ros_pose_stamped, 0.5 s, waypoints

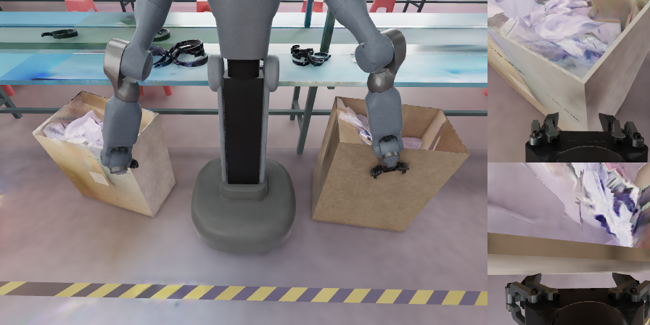R -190 -670 -311, 23 -47 -85, -13 -88 45, 103. L -150 545 -308, 54 30 -78, 36 -93 -10, 61. Camera -964 -7 554, 71 0 -71, 1 -100 0
right_pose: {position: {x: -0.1897, y: -0.6699, z: -0.3114}, orientation: {x: 0.962, y: -0.034, z: 0.131, w: 0.238}}
right_gripper: {position: 0.1032}
left_pose: {position: {x: -0.1501, y: 0.5451, z: -0.3081}, orientation: {x: -0.931, y: -0.159, z: -0.309, w: 0.109}}
left_gripper: {position: 0.0612}

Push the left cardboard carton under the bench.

right_pose: {position: {x: -0.1782, y: -0.6731, z: -0.3095}, orientation: {x: 0.960, y: -0.034, z: 0.138, w: 0.241}}
left_pose: {position: {x: -0.1508, y: 0.5465, z: -0.3117}, orientation: {x: -0.932, y: -0.162, z: -0.308, w: 0.105}}
left_gripper: {position: 0.0604}
